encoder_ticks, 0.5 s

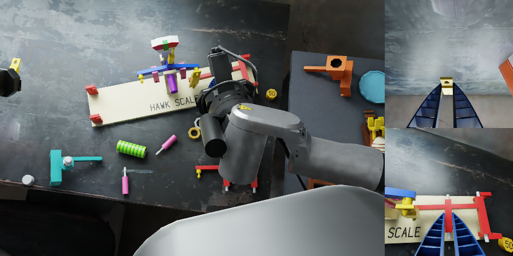R joints -33 -33 54 -103 4 74 -23, 458 -134 42, 70 -7 -71, -1 -100 10, 12. L joints -46 49 -32 -61 -113 -53 105, 565 312 76, 47 -17 -87, 36 93 1, 17. Camera 126 7 869, 28 -7 -96, -23 -97 0
1670,1674,2663,878,2099,2895,1783,12,1524,2611,1687,1359,763,1443,3247,17

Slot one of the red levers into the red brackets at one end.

1672,1658,2658,874,2087,2892,1779,0,1524,2611,1687,1359,763,1443,3247,0
